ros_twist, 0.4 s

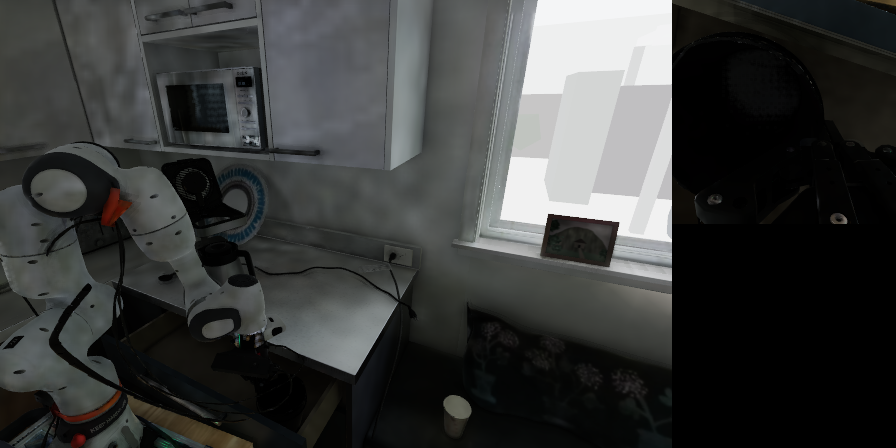R 251 -254 134, 0 0 -100, -18 98 0, 3. Camera -299 -721 885, 86 35 -37, 37 -93 -2

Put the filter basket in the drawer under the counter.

twist: {linear: {x: 0.000, y: 0.000, z: 0.001}, angular: {x: 0.00, y: 0.00, z: 0.00}}
gripper: {position: 0.002}
